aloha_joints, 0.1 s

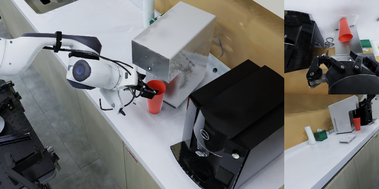R joints -105 32 71 -113 13 163 -57, 589 -448 253, 77 -3 -64, 5 100 1, 84. Camera 79 -1126 1193, 37 53 -76, 82 -57 0
[-1.841, 0.551, 1.238, -1.972, 0.235, 2.848, -1.000, 1.00]

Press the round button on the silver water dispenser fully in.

[-1.846, 0.554, 1.253, -1.940, 0.239, 2.838, -1.003, 1.00]
